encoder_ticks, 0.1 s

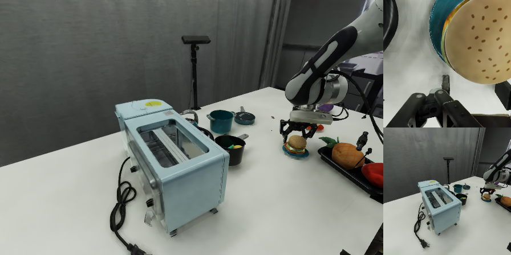R joints 0 42 -18 -110 25 150 18, 578 -201 11, 0 0 -100, 80 60 0, 57. Camera 289 567 484, 70 -51 -50, -60 -80 -1
2046,2530,1839,796,2328,3750,2253,57

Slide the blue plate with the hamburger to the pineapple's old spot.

2071,2485,1834,729,2328,3772,2260,57
